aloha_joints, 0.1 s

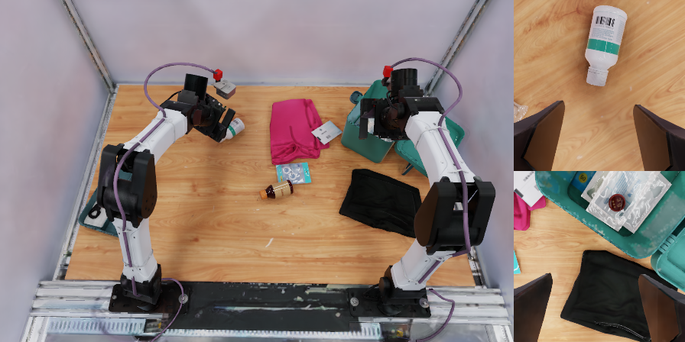R joints 1 98 88 -46 0 3, 414 -296 175, 54 1 -84, -2 -100 -3, 85. L joints -14 113 88 -26 11 19, 481 166 112, 56 -33 -76, -57 -82 -7, 68. Camera -170 18 979, 50 2 -87, 2 -100 -1
[-0.239, 1.967, 1.542, -0.446, 0.184, 0.332, 0.79, 0.021, 1.708, 1.529, -0.804, -0.006, 0.048, 0.98]

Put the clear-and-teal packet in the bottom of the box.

[-0.261, 2.101, 1.733, -0.520, 0.206, 0.388, 0.81, 0.043, 1.620, 1.425, -0.768, -0.099, -0.079, 0.99]
